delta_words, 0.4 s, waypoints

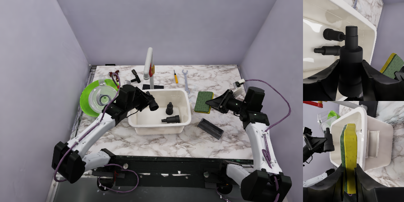R 265 706 429, -65 35 68, 53 85 7, 13. L -32 746 474, 49 52 70, 54 -81 22, 37. Camera 974, -2 85 53, 100 3 0

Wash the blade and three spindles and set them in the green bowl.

R right 0 tipaway 0 close 13 L right 6 up 8 near 10 tipaway 2 cw 3 tipright 1 close 37
